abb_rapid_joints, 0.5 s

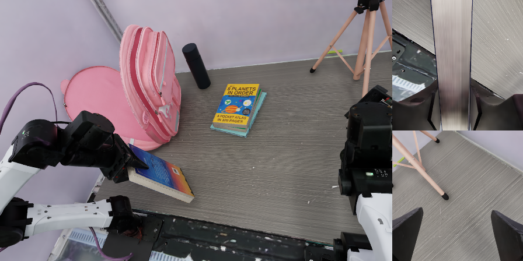R joints 3 43 27 1 36 29, 290 -375 192, 81 -54 -23, -59 -74 -33, 86. L joints -51 49 68 -89 -16 -95, 106 200 221, 42 -8 -90, 66 -66 37, 25. Camera -114 -197 702, 53 41 -74, 24 -91 -33
T_ROB_R: MoveAbsJ [2.8,43.0,26.5,0.7,35.7,29.2], vmax, fine, tool0;
T_ROB_R: g_MoveTo 86.2;
T_ROB_L: MoveAbsJ [-50.5,49.0,68.2,-88.7,-16.3,-95.2], vmax, fine, tool0;
T_ROB_L: g_MoveTo 25.3;

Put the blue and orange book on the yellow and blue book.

T_ROB_L: MoveAbsJ [-64.3,63.0,74.6,-77.3,-29.9,-112.4], vmax, fine, tool0;
T_ROB_L: g_MoveTo 0.3;
